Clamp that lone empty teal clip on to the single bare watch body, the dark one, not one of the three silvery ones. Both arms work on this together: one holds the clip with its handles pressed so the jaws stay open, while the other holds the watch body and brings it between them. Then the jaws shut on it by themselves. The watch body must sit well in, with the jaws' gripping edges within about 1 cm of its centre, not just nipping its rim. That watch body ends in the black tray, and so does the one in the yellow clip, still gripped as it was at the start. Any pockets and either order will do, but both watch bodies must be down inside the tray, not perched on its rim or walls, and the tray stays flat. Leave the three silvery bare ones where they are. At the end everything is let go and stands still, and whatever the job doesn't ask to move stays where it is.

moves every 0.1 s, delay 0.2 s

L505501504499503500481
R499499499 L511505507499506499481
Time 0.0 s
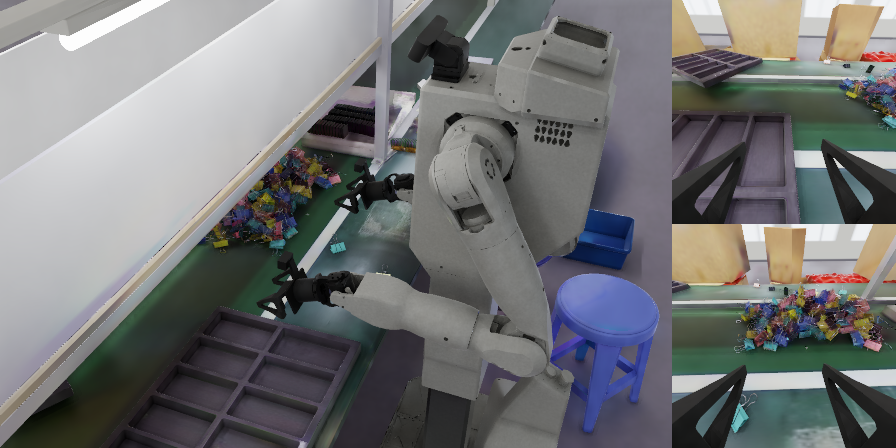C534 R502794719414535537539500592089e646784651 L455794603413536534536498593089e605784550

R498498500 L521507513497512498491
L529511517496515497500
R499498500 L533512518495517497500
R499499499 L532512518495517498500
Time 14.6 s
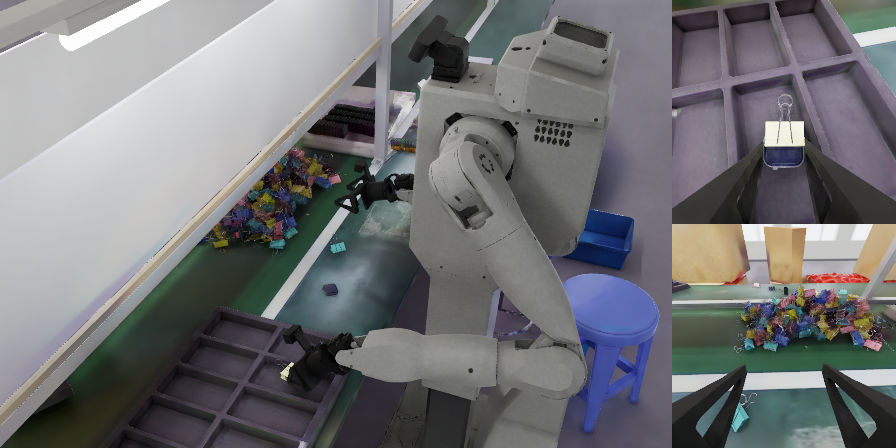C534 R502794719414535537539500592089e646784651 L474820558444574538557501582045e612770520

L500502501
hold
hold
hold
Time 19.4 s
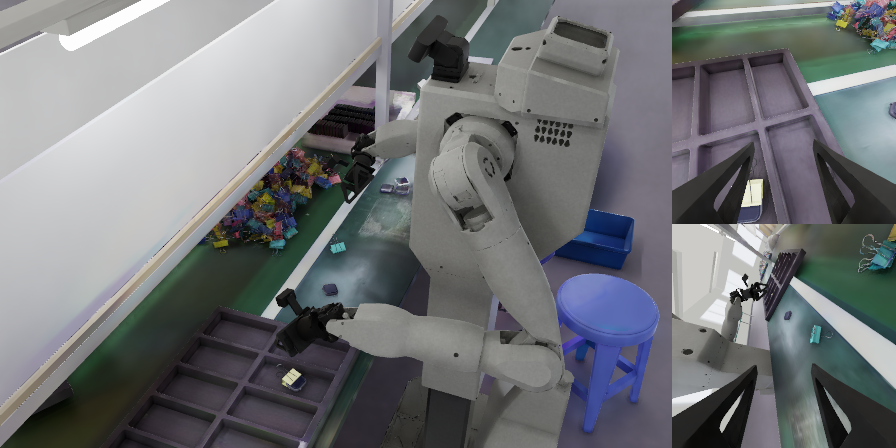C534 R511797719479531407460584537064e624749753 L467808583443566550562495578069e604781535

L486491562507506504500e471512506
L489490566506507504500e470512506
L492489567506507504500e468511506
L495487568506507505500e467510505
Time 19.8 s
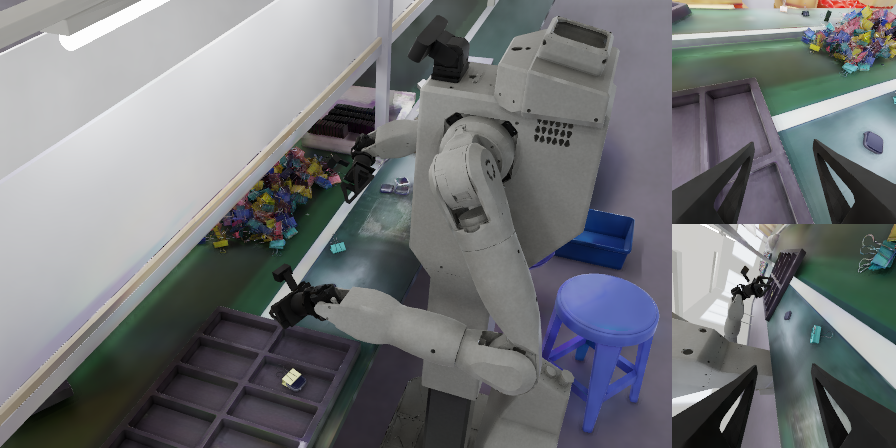C534 R511797719479531407460584537064e624749753 L463806609445558560569490572069e594785537

L498488567505507504500e467509505
L502489566505507503500e466508505
L505489564504507503500e465507505
L510490561503507503500e466506505
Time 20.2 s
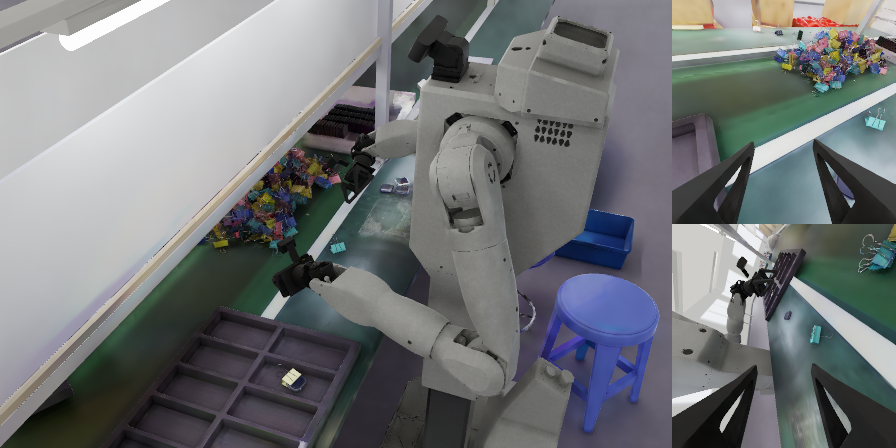C534 R511797719479531407460584537064e624749753 L465802640450549571577487563069e581789540

L513492558502507503500e466505504
L515494554502507503500e466503504
L517497550501507503500e466502503
L519500545500506503500e466501503
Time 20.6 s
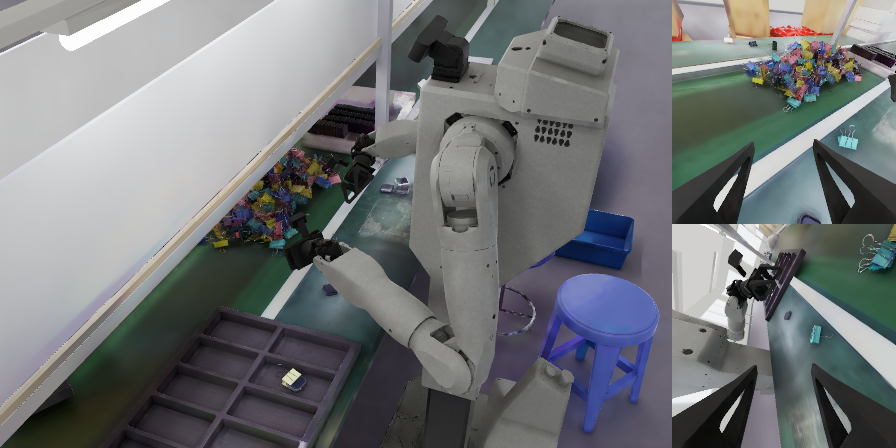C534 R511797719479531407460584537064e624749753 L472799665456545578583487554069e568791542

L521502540499506503500e467500502
L521505535498506502500e468499502
L520507530497505502500e469498502
L519509526497504503500e471497502
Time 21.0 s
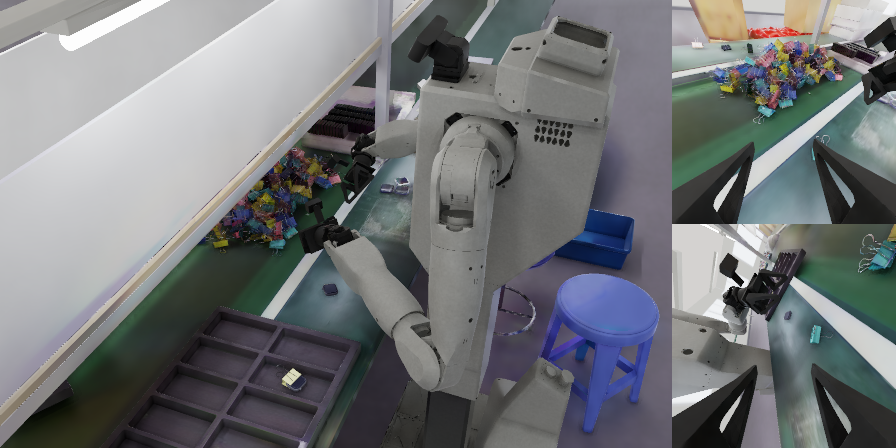C534 R511797719479531407460584537064e624749753 L482800680461544581587489548069e558791543

L518510521497504503500e473497501
L517512516496504502500e475496500
L515513512496504502500e476496500
L513512510496503503500e478496500
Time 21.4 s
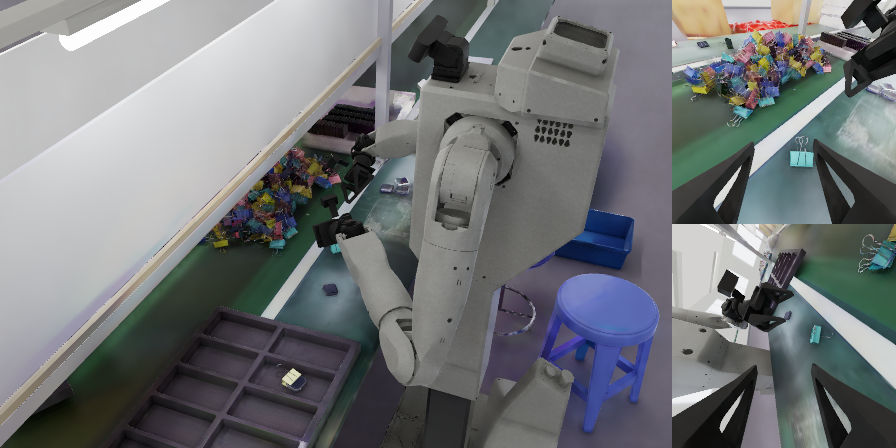C534 R511797719479531407460584537064e624749753 L493805691466548581590493542069e546790544

L511513507497502503500e481496500
L509512505497502502500e483496500
L506511502497502501500e486496499
L504508501497501502500e488497500
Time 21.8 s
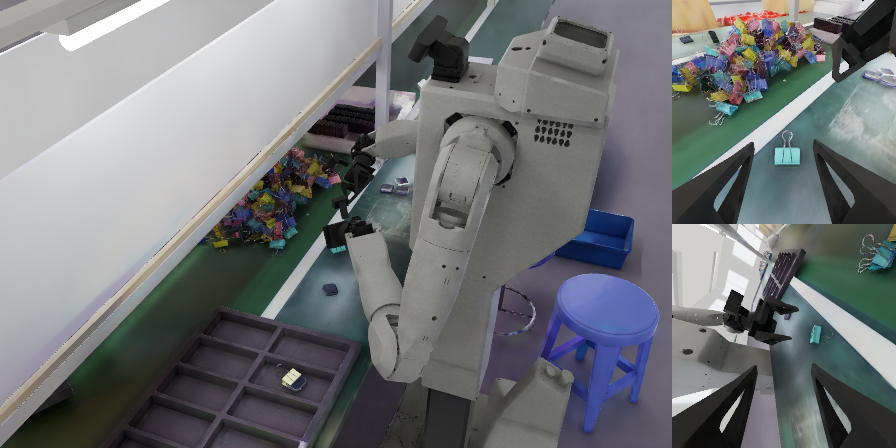C534 R511797719479531407460584537064e624749753 L499810694467550580592497539069e540789544

L503506501e492498500
L502504501e495499500
Le498499500
hold
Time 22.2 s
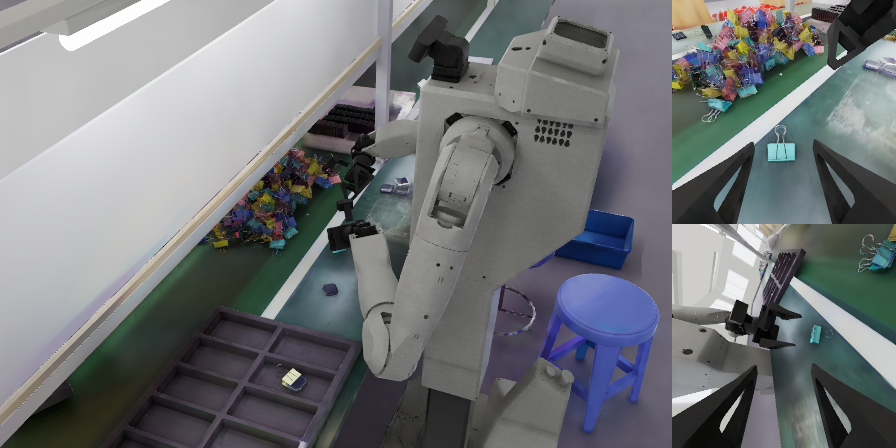C534 R511797719479531407460584537064e624749753 L501813695468552579592499538069e536788544

hold
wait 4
L500504501
L499507502
L498513504499499500500
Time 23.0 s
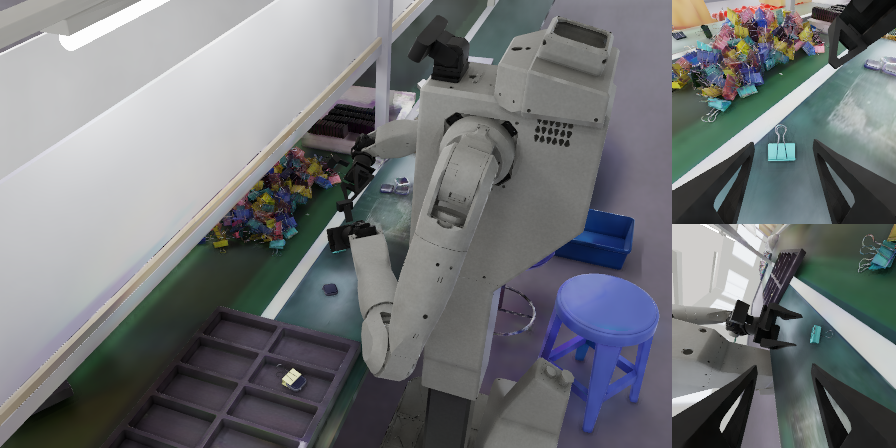C534 R511797719479531407460584537064e624749753 L501814695467552579592500538069e535788544

L497516505
L499511504500499500500
L500508505
L500508505
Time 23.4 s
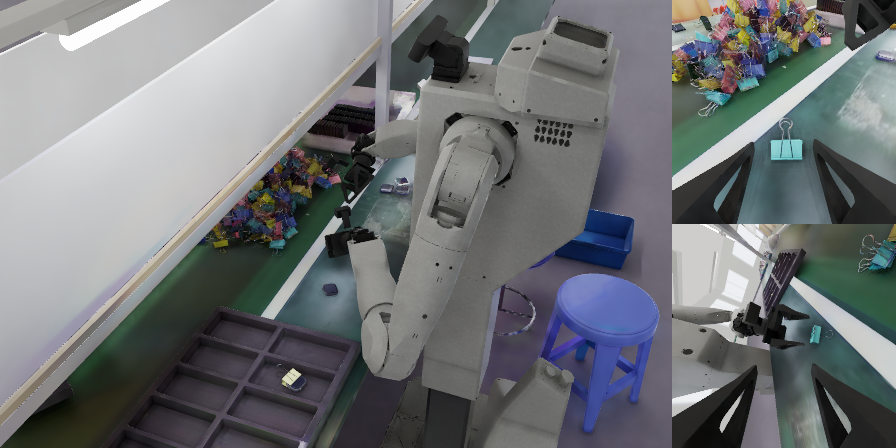C534 R511797719479531407460584537064e624749753 L499821694466554577592501540069e535788545

L500509505
L501506504
L500503504
L500503504
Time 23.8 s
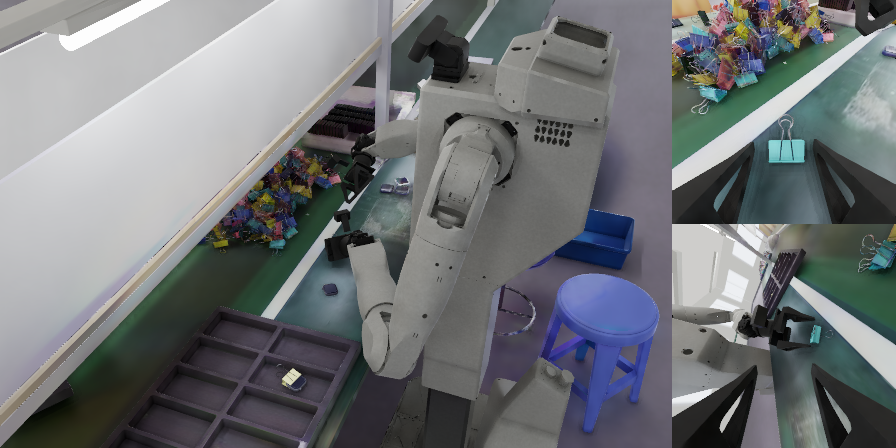C534 R511797719479531407460584537064e624749753 L499824695465553577591501541069e536788546

L500505504
L501505504
L501504504
L501503504
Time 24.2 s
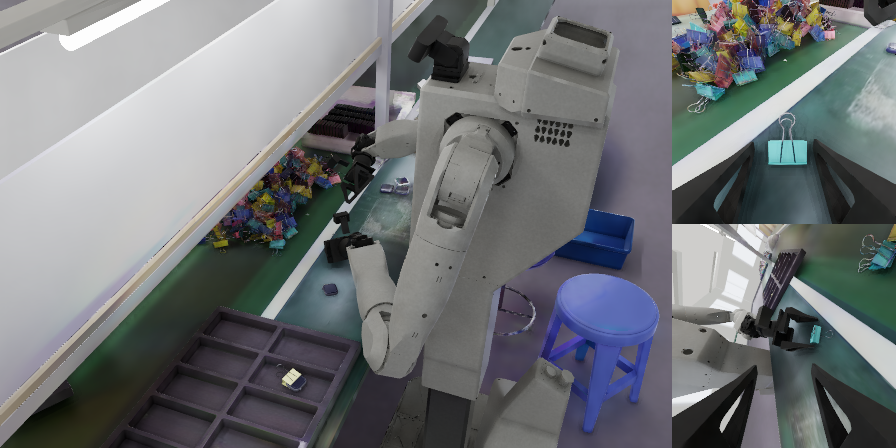C534 R511797719479531407460584537064e624749753 L498826696465553577591501541069e536789547

L501502503500500500460
L501502502500500500460
L502501502500500499460
L503501501500500499460
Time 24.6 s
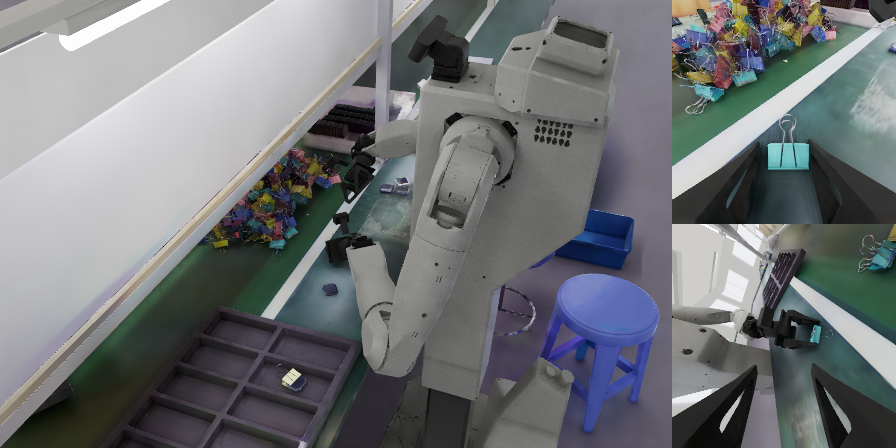C534 R511797719479531407460584537064e624749753 L498826697464552578591501541049e536789548

L503501501500500499460
L502500501500500499460
hold
hold
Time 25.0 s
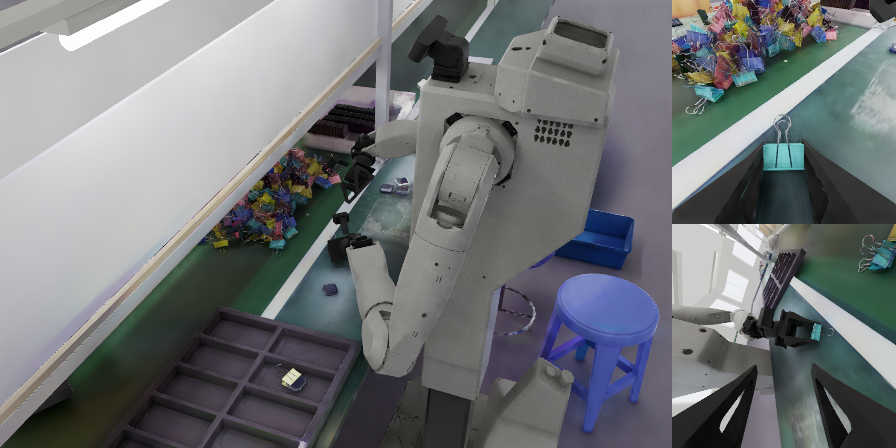C534 R511797719479531407460584537064e624749753 L498826697464552578591501541042e536789548

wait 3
L500495500
L500489500
L501480500499501501490
Re498491507 L500470501500501502490
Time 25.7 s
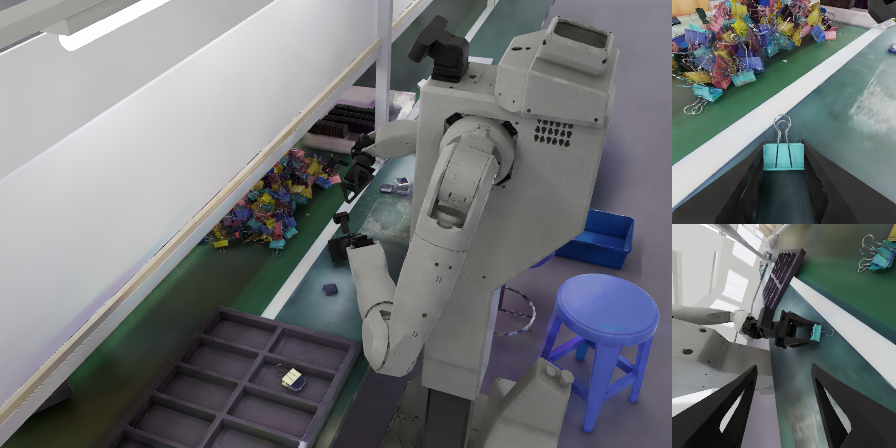C534 R511797719479531407460584537064e624748753 L499826697466553577591500541042e536789548

Re497489508 L499469502500504505490
R500499502 L499472503500507508490
R498498502 L498478502499510512490
R501501498 L500482502498511514490
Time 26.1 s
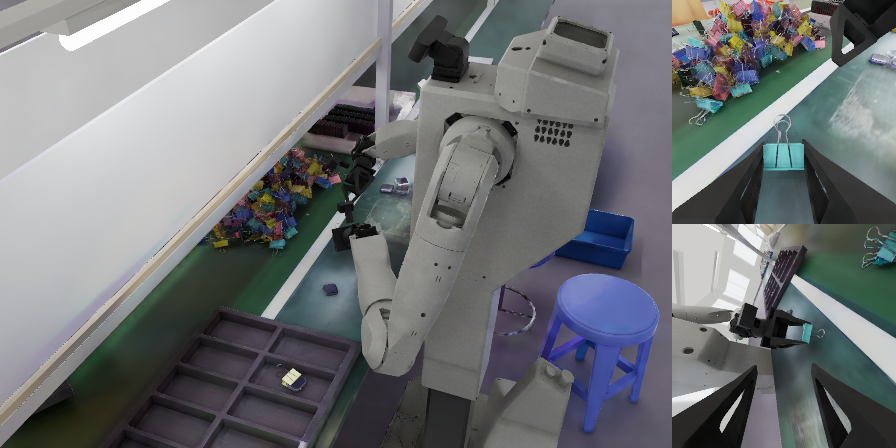C534 R511797719480531407461584537064e624747754 L501816699468553579593503537042e534788548

R501502498e497490507 L502484503497512514490
R501501498e497488508 L500483504498512514490
R499499500 L499482504498512514490
R497498499 L498484503498511513490
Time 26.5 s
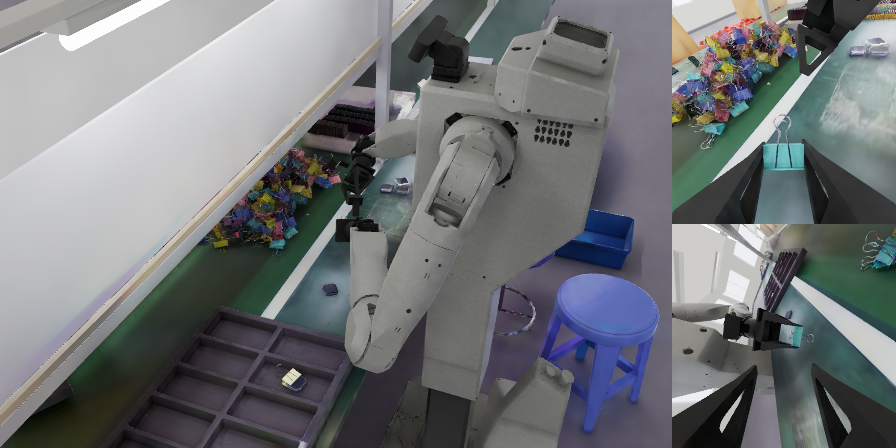C534 R512798718480531407461584537064e624746755 L504811700473550582596520520042e524784547

R500502495 L497487502499507510490
R501504491 L496489502500505508490
R501504490e496494505 L499490502499506507490
R501505488e495493505 L502492501499507507490
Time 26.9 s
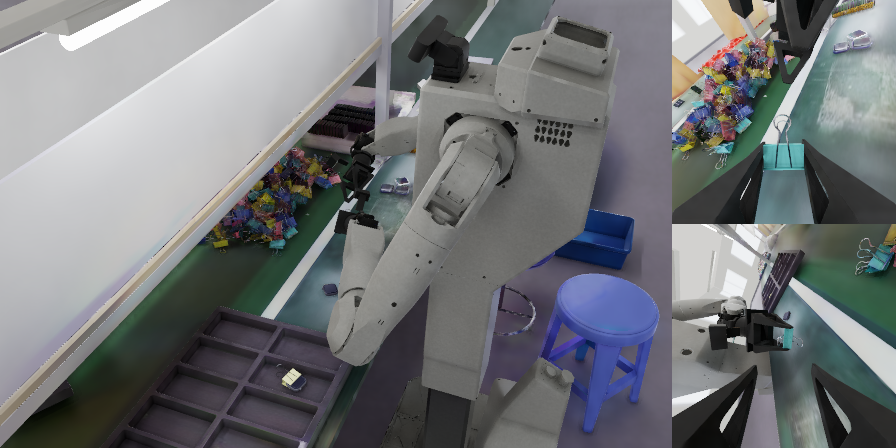C534 R510796720478532408460583539064e623744756 L505806702477548585594534507042e514780547

R501503492 L498490502500505507490
R499500495 L497491501500504506490
R499501494 L498491502500504506490
R501503493 L499494501500503504490
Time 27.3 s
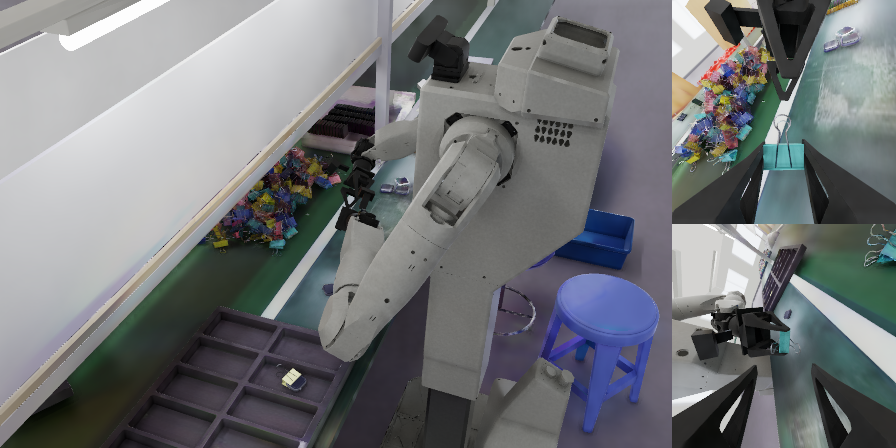C534 R511799716479532407461584537064e623744757 L507805702480548585591541498042e510778547

R501503495e497496503 L498496500
R501502497e497495504 L497497500
R501501498 L498497500
R501502499 L498497500
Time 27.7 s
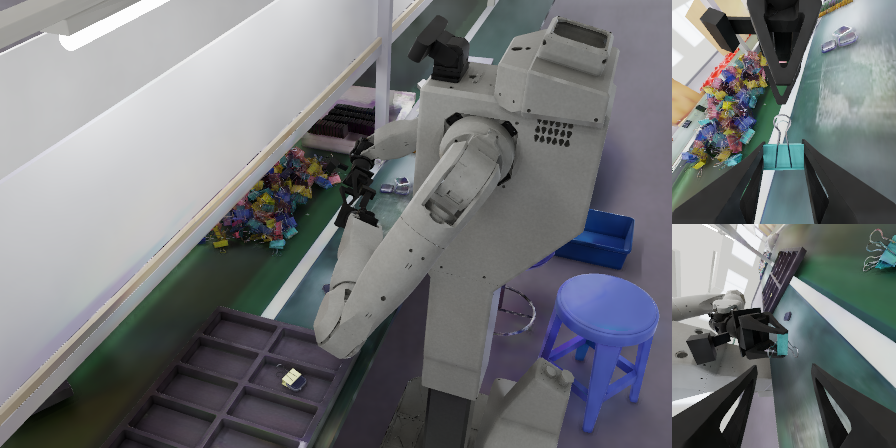C534 R510798715479531407460584537064e622743757 L507803703481548586590544495042e508776547

R501502499 L499498500
hold
hold
hold
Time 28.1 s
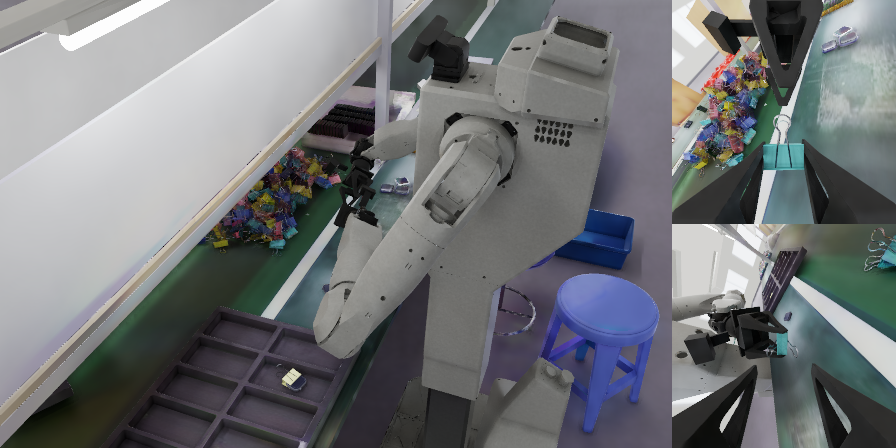C534 R510798715479531407460584537064e622743757 L507803703481547586589545496042e507776547

hold
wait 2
R501501497500499500500
R500501493501499499500
R499501488502499499500
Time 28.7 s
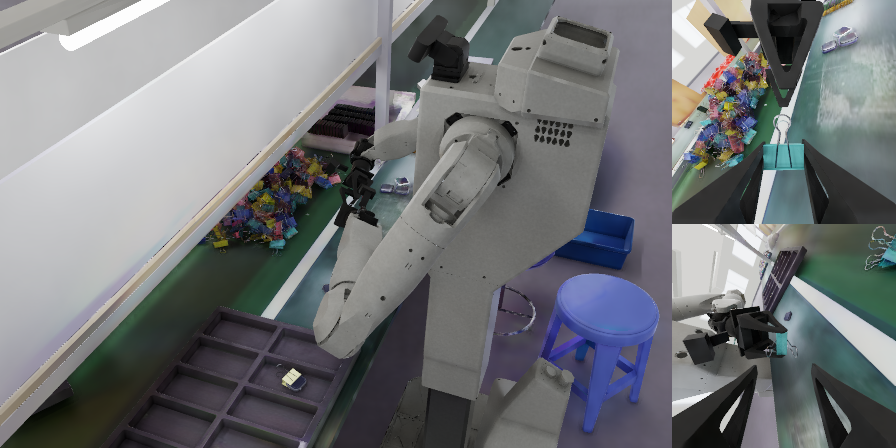C534 R510799715479531407460584537064e622743757 L507803703481547586589545495042e507776547

R500501483503499499500
R500502482e498497502
R500503483e497497502
R499503489501500499500
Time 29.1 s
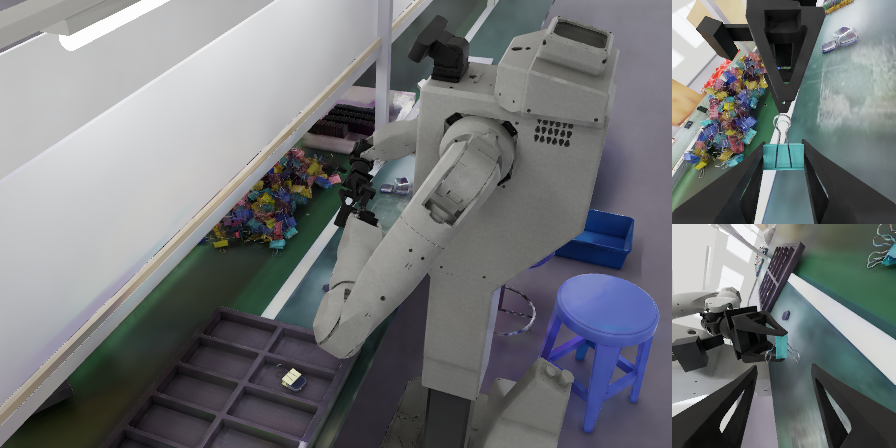C534 R510799711480535408461583540064e622743757 L507803703481547586589545495042e507776547

R496498493
R497498493
R499501492
R499502493
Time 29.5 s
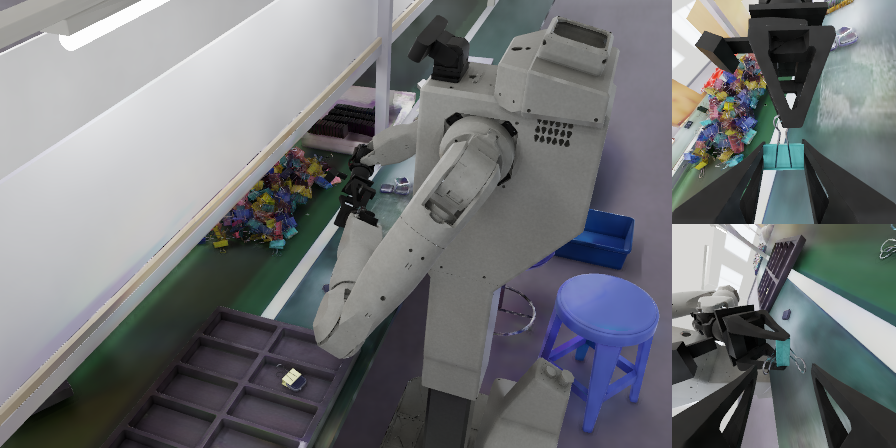C534 R510801706480536409462583541064e621742758 L507803703481547586589545495042e507776547

R499502492e495496503
R499502492e494495504
R498499496500499501472
R497496502500500501472
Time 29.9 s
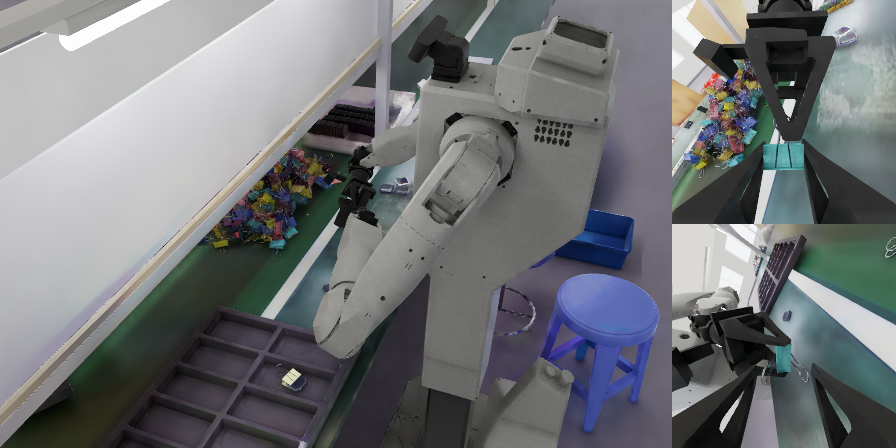C534 R509802703481535408462584540064e620743758 L507803703481547586589545495042e507776547

R498497501500500500485
R499498500
R499498500
R499498500
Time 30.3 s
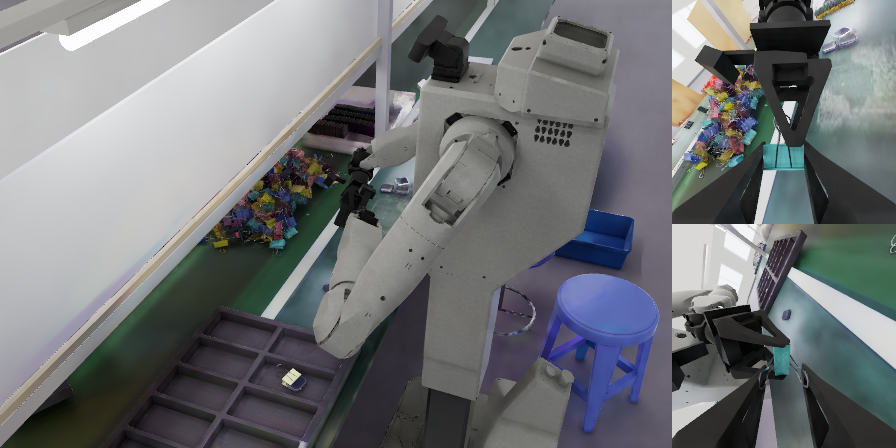C534 R509803702481536409462583541041e620742758 L507802703481547586589545496042e507776547

R500498500500500500506
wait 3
R500499500500500500514
R500499500500500500509
hold
R501502499
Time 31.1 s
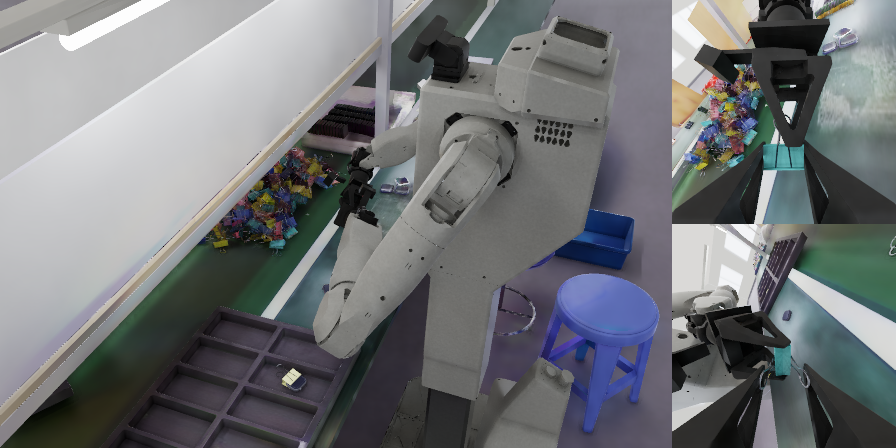C534 R509802703480536409462583541048e619742758 L507802703481547586589545496042e507776547

R501503499
hold
R500500501
R499499502
R497497504
R496496507
R496495507
R495494508e494491506
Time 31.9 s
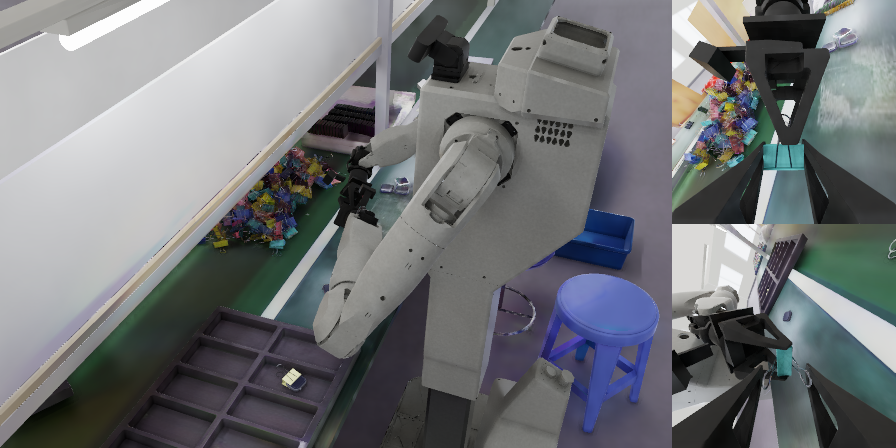C534 R508801703481536409462583541050e619741759 L507802703481547586589545496042e507776547

R496495507e494490507
R495494508
R496495506
R498499502
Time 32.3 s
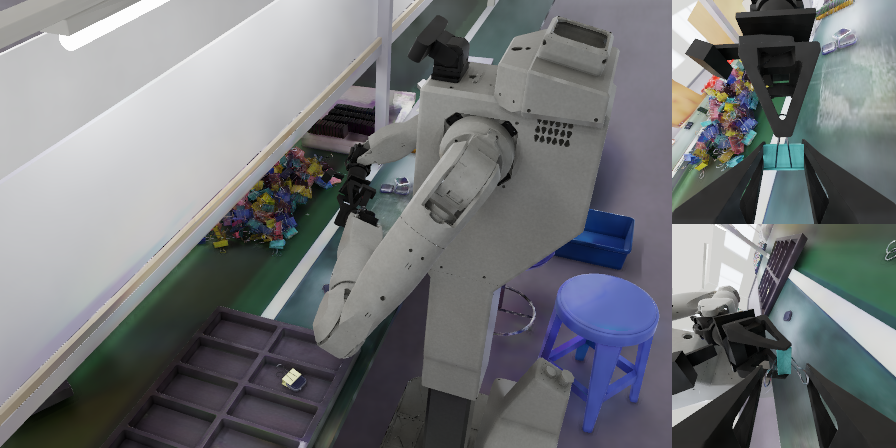C534 R508800705482536409462583540050e617739760 L507802703481547586589545495042e507776547

R499499501
R499499501
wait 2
R499500501500500500486
R499500501500500500486
R500499499499500500493
R500499500499500500494
